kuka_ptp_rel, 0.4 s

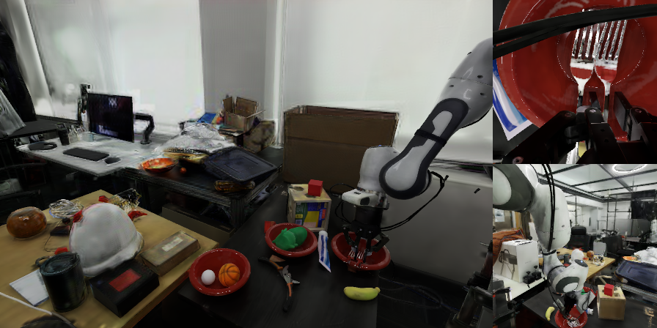R joints -46 58 24 -120 -33 159 -110, 465 -69 45, -10 26 -96, -93 -36 0, 22. Camera 247 611 586, 69 -63 -35, -67 -74 0

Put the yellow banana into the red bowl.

PTP_REL {A1 -0.10, A2 -0.29, A3 0.09, A4 -0.27, A5 0.04, A6 -0.07, A7 -0.05}
GRIP(22.7)
